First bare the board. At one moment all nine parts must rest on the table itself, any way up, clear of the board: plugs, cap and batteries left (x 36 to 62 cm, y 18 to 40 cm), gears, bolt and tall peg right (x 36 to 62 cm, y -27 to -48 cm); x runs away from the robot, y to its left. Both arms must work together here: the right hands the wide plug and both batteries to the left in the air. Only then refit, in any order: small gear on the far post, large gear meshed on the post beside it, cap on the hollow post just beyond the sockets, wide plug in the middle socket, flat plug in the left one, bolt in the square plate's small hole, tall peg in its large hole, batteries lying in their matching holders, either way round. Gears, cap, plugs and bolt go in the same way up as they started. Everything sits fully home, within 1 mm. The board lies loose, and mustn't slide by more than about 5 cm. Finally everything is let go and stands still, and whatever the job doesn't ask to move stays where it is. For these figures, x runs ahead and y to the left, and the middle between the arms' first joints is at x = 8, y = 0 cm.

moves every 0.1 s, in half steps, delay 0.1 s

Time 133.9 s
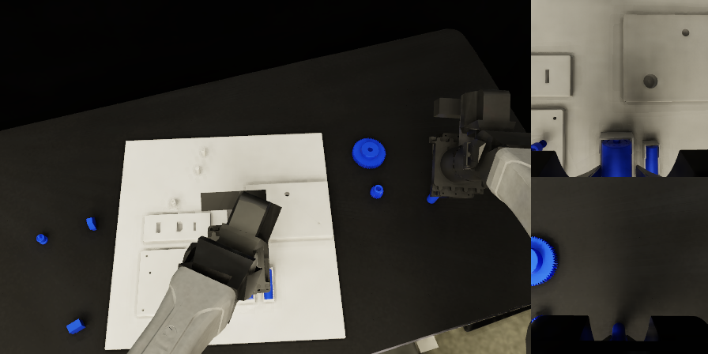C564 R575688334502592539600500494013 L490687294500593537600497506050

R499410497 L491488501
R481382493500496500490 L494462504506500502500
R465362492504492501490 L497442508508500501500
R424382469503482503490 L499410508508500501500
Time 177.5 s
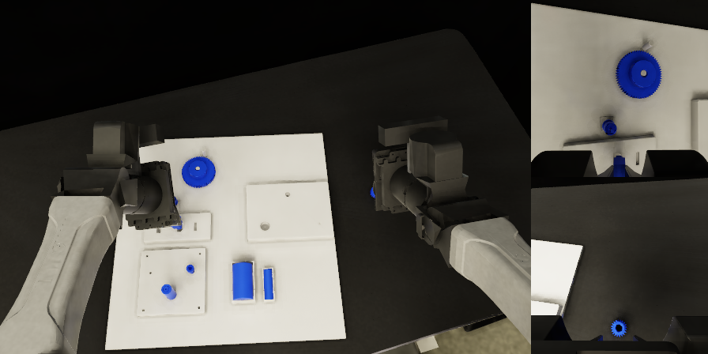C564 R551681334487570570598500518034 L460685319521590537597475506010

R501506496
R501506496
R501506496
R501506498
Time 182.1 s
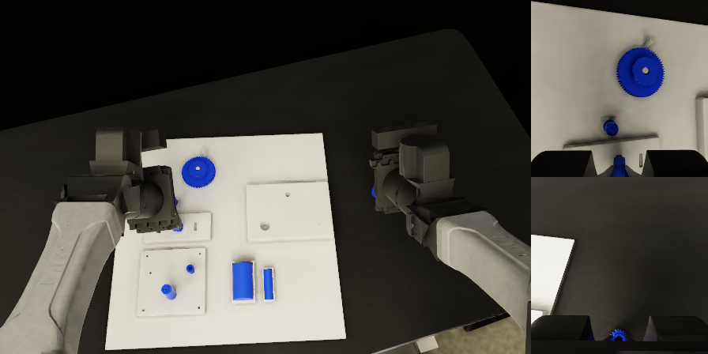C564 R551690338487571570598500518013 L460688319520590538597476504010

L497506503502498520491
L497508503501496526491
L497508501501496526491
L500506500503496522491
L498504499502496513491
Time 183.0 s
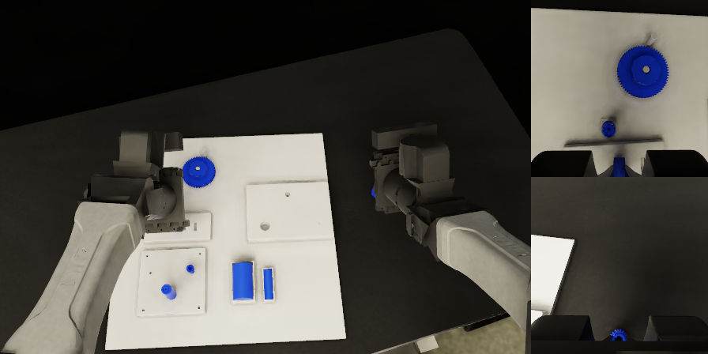C564 R551690338487571570598500518013 L460689319507592539599490504010

L498502499501498503491
L500502500501500504491
hold
L500502500502498507491
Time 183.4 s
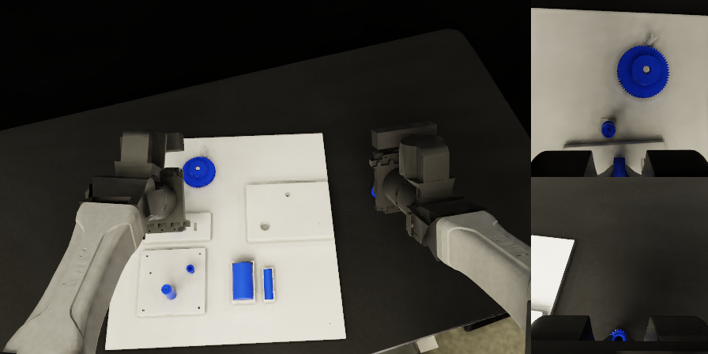C564 R551690338487571570598500518013 L460689319506592539600492504010

L501502498501498509491
L501504498502498511491
L501504498502498513491
L501504498502498511491
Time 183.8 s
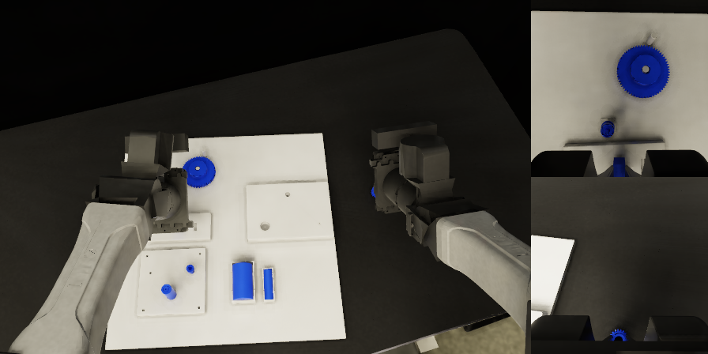C564 R551690338487571570598500518013 L460689319501592540600497504010

L501508498501498509491
L501510498500498506491
L498510499
L498510499
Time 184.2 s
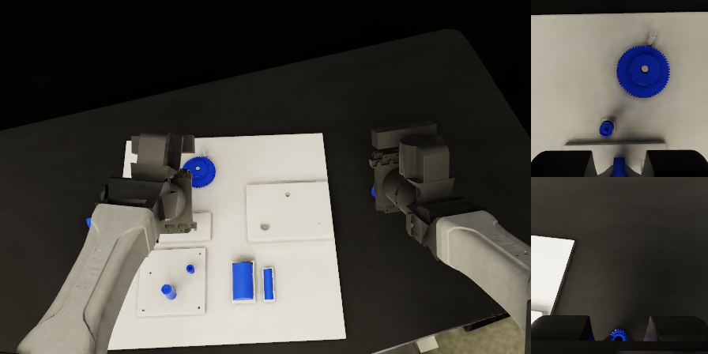C564 R551690338487571570598500518013 L460689319497591540600502504010

L498510499
L498510499
L499510497
L500510500
L498510499
L498510499
L499510497
L501510498
L498510499
L499510497
L499510497
R501488498 L501502498500500500507
R501476498 L503494499
R499442497 L503494499500500500527
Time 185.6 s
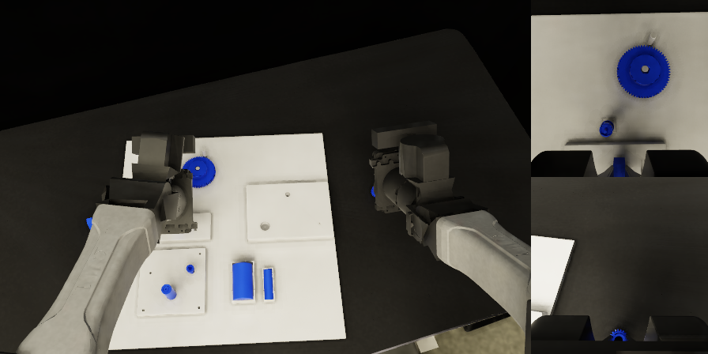C564 R551690338487571569598500518013 L460689319496591541600502504010

R494406498 L503492499500500500527
R468390508508494503490 L504490499500500500518
R442384515513490505490 L504488499
R396410523517484506490 L506472500
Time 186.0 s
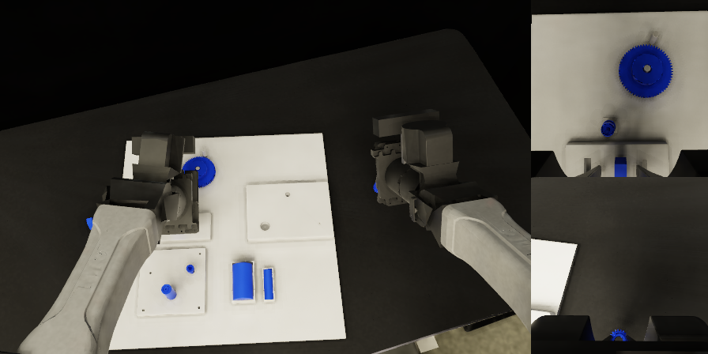C564 R549680339487572568598500519013 L460689319495591540600503505037

R356440523517478506490 L507456498
R334462526514474507490 L508426496
R330480535513476507490 L508396494
R334484543514478507490 L503394497501500496493
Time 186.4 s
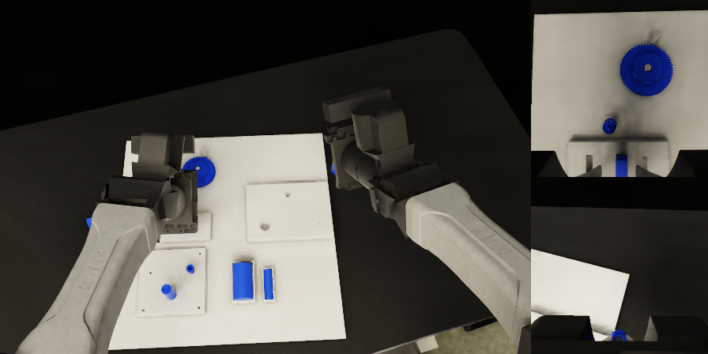C564 R523675343473569568593501536013 L460686319495592540600503505037

R335476548518480509490 L499408491501500496493
R330464550521478512490 L464436483498494495500
R324458552523476514490 L431452480495488496500
R332458549523478514490 L386452487498480495500
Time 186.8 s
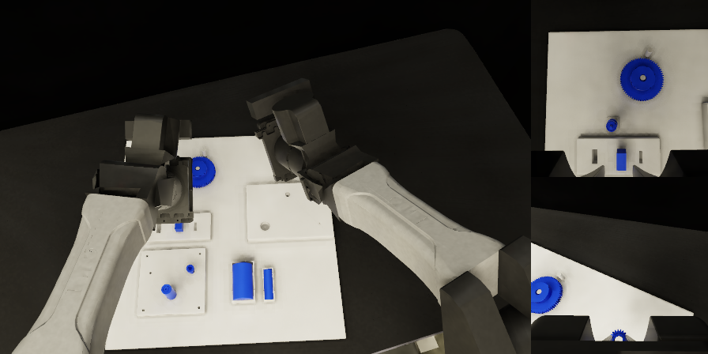C564 R496677349462566566587501549013 L458681319494592539600504507030

R340462543521478514490 L348450493500474494500
R372468533518482510490 L338450496503474492500
R396472523514484509490 L348456497503478492500
R439486510509490505490 L397490497500488494500
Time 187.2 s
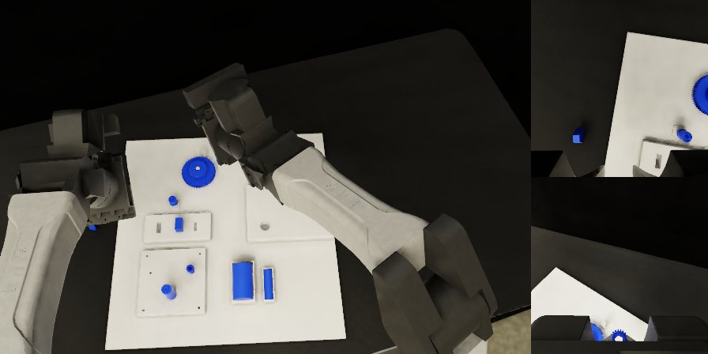C564 R474674356453558566582502557013 L429677319485591538596504528030

R467498503506492502490 L437526497497496490500
R482510496504494501490 L480546495495504490500
R484514497504494501490 L504550501497510490500
R484512497506494502490 L509532503499510491500
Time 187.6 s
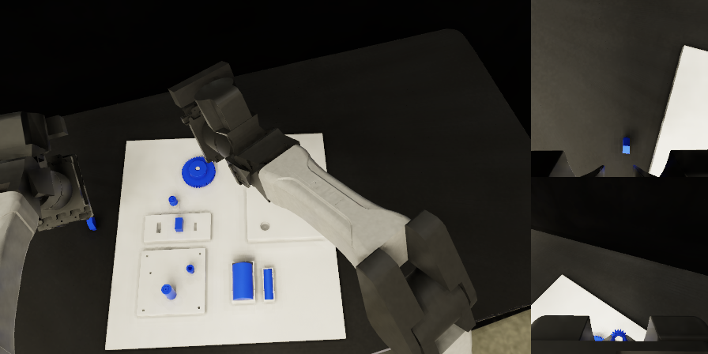C564 R472676357452558566581501558013 L420681317483592535594504533030

R482512496506494502490 L509512510503510492500
R484508497506494502490 L511500512505508493500
R484508497506494502490 L509498510505508493500
R485506495506494502490 L511498506503508492500
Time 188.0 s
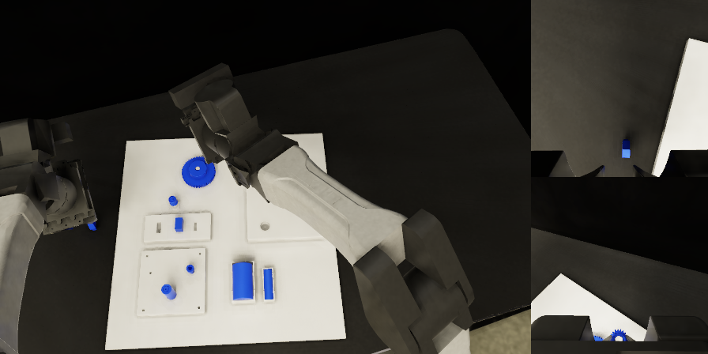C564 R472677357452558566581501558013 L420683318483592536594504533030

R485504495506494502490 L509498503501508492500
R485502495506494502490 L509496503501508492500
R485502495506494502490 L508496503499506496500
R487502495506494502490 L504496501
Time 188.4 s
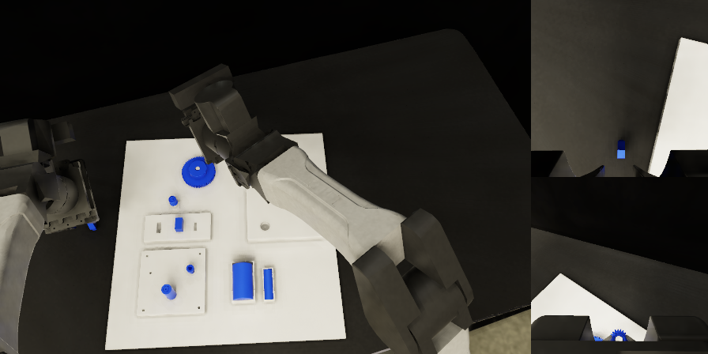C564 R472678357452557566581501558013 L421683318487592537595501530030

R487500493504496501490 L499496502
R491496497 L499494502
R496492501 L500494500
R499494502 L499494496
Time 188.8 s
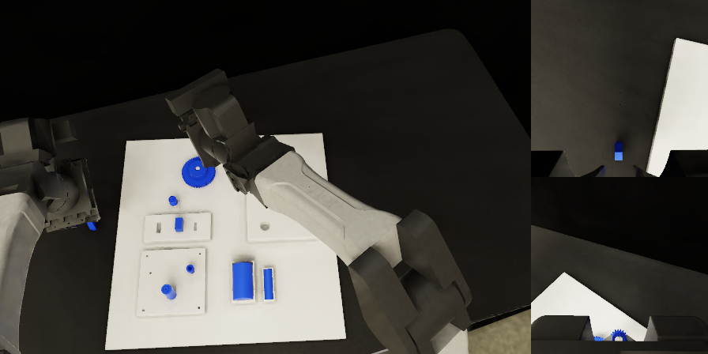C564 R470678356451556566580500560013 L421683319488592537596501529030

R501496503 L500498494
R502496501 L499498496
R502496501
R502496501
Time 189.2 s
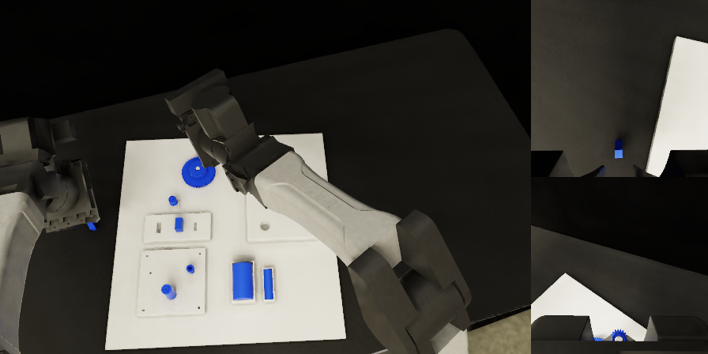C564 R470678356450556566580500560013 L422683318488592536596501529030

R502496501
R502496501
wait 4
R500504500 L499510504502502501500
R503512499 L497520508500506500500
R504522499501500503490 L497534509502508501500
R506532500 L493546513502508501500
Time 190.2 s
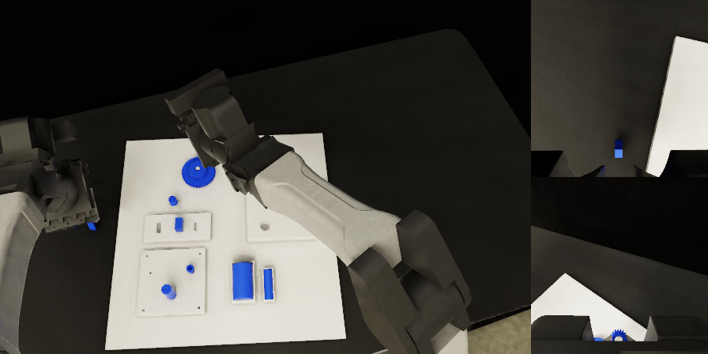C564 R470678356450556566580500560013 L422683318488592536596501528030

R504534499 L495548515503506499500
R500524500502500505490 L497550509
R497512503502500505490 L498542506
R499512504 L497532501
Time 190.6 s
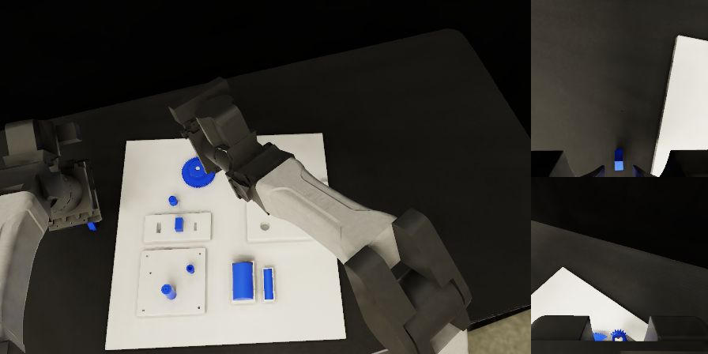C564 R471683355450556566580500560013 L421688320489592537597501526030

R499508502 L497524501
R499508502 L497522501
R499510502 L498522499
R500510500 L498522499
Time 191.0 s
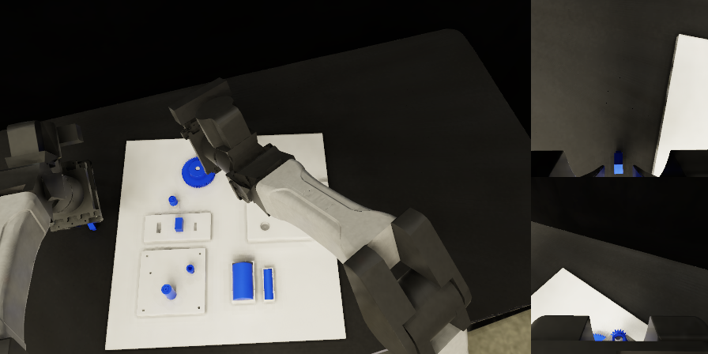C564 R470682355450555567580500560013 L421688320489592537597501525030

R502512501 L498518499
R503512499 L497510501
R502510501 L497506503
R502508501 L500504500
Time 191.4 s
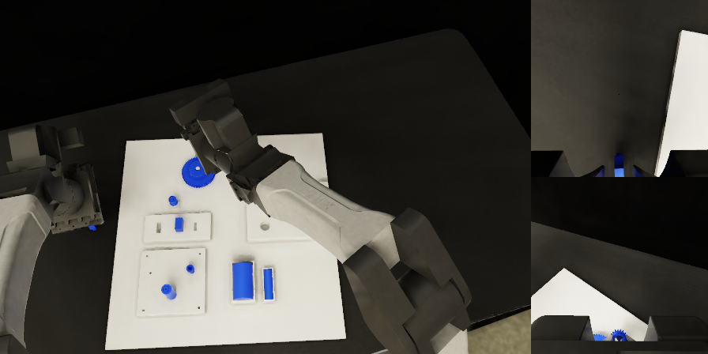C564 R470683355449555567580501560013 L421690320490592538597500525030

R502506501
R504504501
R502504501
hold
